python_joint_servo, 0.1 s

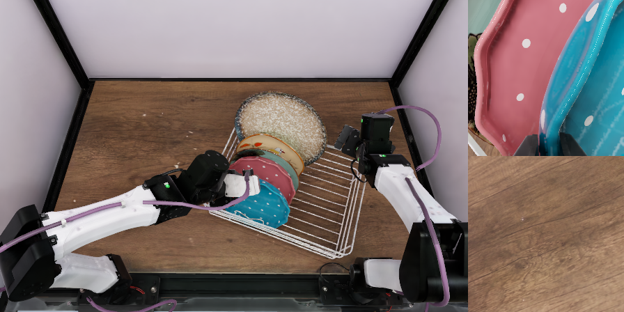R joints 0 73 44 -13 12 23, 365 -340 158, 72 -22 -66, -40 -90 -15, 88. L joints -56 74 49 -15 -7 39, 233 2 183, 54 -55 -63, -82 -17 -55, 9. Camera -178 7 935, 54 1 -84, 0 -100 -1
right.servo_j([0.008, 1.277, 0.769, -0.225, 0.216, 0.394])
right.gripper.move(0.088)
left.servo_j([-0.973, 1.295, 0.859, -0.255, -0.118, 0.677])
left.gripper.move(0.009)

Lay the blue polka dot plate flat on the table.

left.servo_j([-0.985, 1.268, 0.834, -0.228, -0.132, 0.696])
left.gripper.move(0.000)
